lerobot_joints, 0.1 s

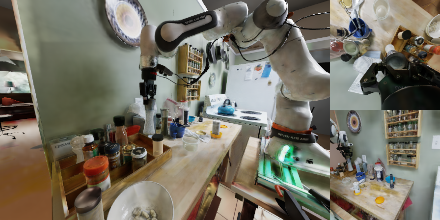R joints 15 23 26 -91 -10 114 16, 539 403 246, 0 3 -100, -42 90 3, 64. Camera 109 742 316, 67 -72 -19, -73 -68 1
{"j1.pos": 14.7, "j2.pos": 23.3, "j3.pos": 25.9, "j4.pos": -91.1, "j5.pos": -9.6, "j6.pos": 113.9, "j7.pos": 16.4, "grip.pos": 73}

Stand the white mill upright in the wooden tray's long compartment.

{"j1.pos": 18.8, "j2.pos": 30.9, "j3.pos": 24.8, "j4.pos": -78.7, "j5.pos": -13.6, "j6.pos": 107.8, "j7.pos": 19.1, "grip.pos": 28}
